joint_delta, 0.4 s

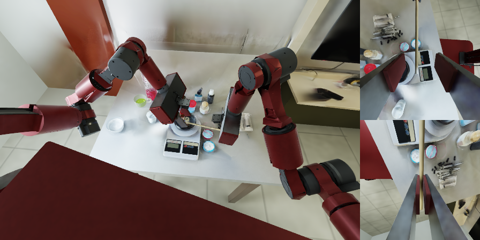R joints 156 -109 -120 -75 20 131 -48, 457 -22 188, 17 0 -99, 98 6 17, 4. L joints -128 -80 143 -122 -52 100 6, 443 125 205, 2 -50 -87, -100 -6 1, 45. Torso joints 568. Base. Head 20 54. Camera 93 23 711, 55 19 -82, 34 -94 1

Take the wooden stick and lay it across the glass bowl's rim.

R537458510548489500509496 L500500500500500500500499 B500500500
